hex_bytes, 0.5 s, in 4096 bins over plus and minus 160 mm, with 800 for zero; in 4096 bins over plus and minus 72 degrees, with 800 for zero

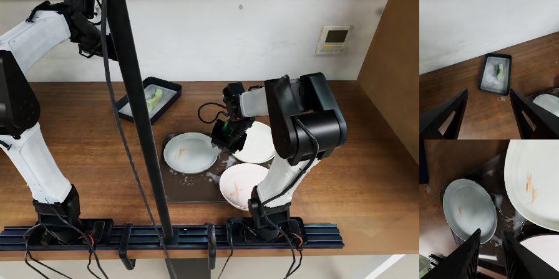R 31 620 584, -33 91 26, 89 39 -23, 35. L -298 390 773, 11 69 72, 96 12 -26, 70. Camera 693, 0 71 71, 100 0 0

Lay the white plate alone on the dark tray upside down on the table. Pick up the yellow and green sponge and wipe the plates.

7E282E82B7E87EB802A1874A92DE017646AB8505BD
